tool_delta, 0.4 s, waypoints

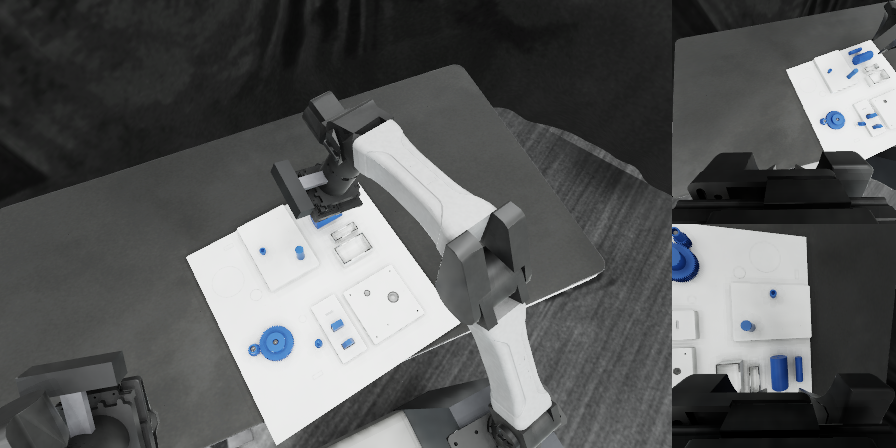R -2 691 372, -36 93 -5, -48 -14 87, 48. L -253 594 -15, -9 84 54, 99 0 17, 30. Camera 762, 0 91 42, 100 0 0

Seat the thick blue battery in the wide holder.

R503498505502501499501 L501501494500503499502
